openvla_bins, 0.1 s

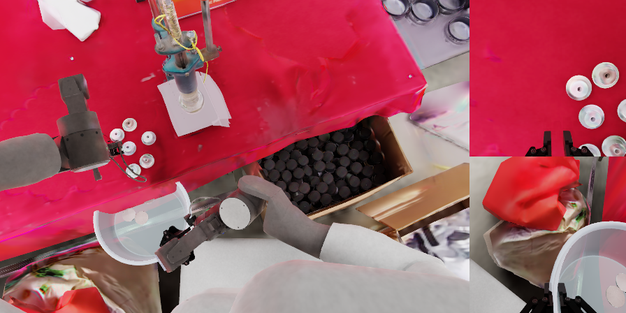R -163 226 906, -69 51 51, -56 -83 8, 6. L -284 -1 875, -15 7 99, 94 -30 16, 14. Camera 879, 0 -28 -96

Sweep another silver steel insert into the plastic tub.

128 128 128 128 128 128 0 147 110 133 128 133 127 50
